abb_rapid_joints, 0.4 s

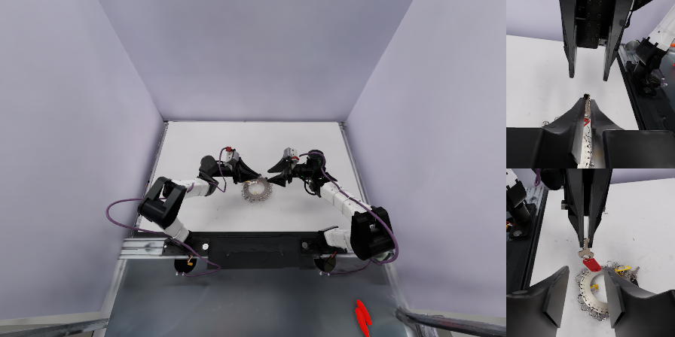R joints 17 73 39 19 -68 -10, 249 -66 222, 8 99 -10, 99 -9 -6, 45. L joints -27 94 38 68 64 -20, 254 -3 217, -3 -100 8, -99 4 15, 9. Camera -165 8 956, 52 0 -85, -1 -100 0
T_ROB_R: MoveAbsJ [16.9,72.6,38.8,18.8,-67.6,-10.0], vmax, fine, tool0;
T_ROB_R: g_MoveTo 45.1;
T_ROB_L: MoveAbsJ [-27.4,93.9,38.1,67.7,64.3,-19.6], vmax, fine, tool0;
T_ROB_L: g_MoveTo 9.2;

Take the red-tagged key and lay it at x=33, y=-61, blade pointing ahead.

T_ROB_R: MoveAbsJ [17.3,72.1,38.0,19.0,-67.4,-10.0], vmax, fine, tool0;
T_ROB_R: g_MoveTo 45.8;
T_ROB_L: MoveAbsJ [-27.2,91.8,38.8,69.2,65.4,-19.1], vmax, fine, tool0;
T_ROB_L: g_MoveTo 0.0;
